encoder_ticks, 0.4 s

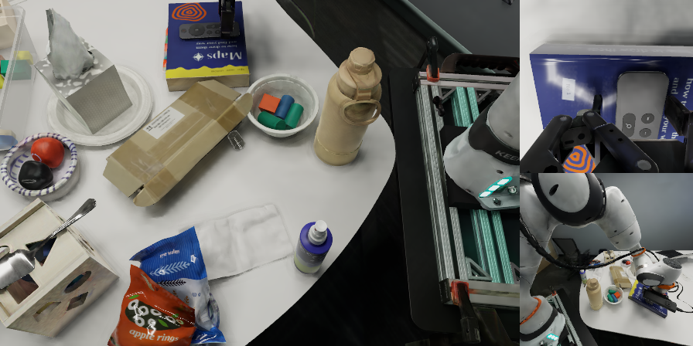R joints -16 36 -16 -113 31 151 -67, 540 -324 55, 14 3 -99, -18 98 0, 66. Camera 385 403 727, 4 -46 -89, -99 -10 0
1869,2461,1871,766,2405,3770,1289,66

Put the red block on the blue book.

1925,2367,1831,688,2352,3753,1385,50
